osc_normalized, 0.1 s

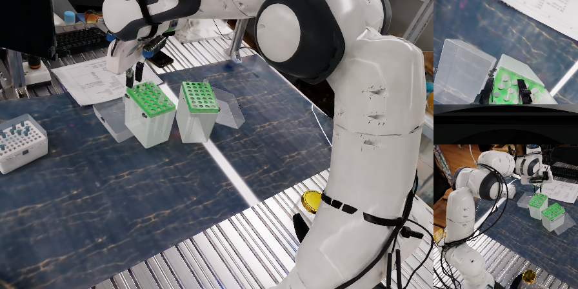R 668 53 164, -1 0 -100, 52 -86 0, 30. Camera -51 442 774, 49 -53 -69, -55 -80 23

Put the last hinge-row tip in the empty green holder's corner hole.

[0.000, 0.000, -0.018, 0.000, 0.000, 0.000, 0.25]
